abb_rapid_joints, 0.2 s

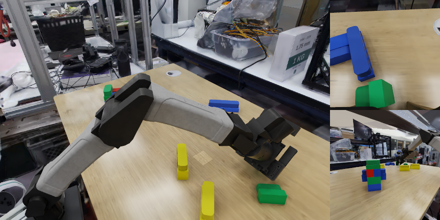R joints -18 140 110 -16 -22 -17, 586 -135 15, 73 16 -66, 16 -99 -6, 74. Camera 161 -406 514, 34 76 -55, 90 -43 -5
MoveAbsJ [-17.9,139.7,110.4,-16.4,-22.0,-16.6], vmax, fine, tool0;
g_MoveTo 74.0;

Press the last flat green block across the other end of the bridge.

MoveAbsJ [-18.7,137.4,110.4,-14.7,-22.2,-17.1], vmax, fine, tool0;
g_MoveTo 73.7;
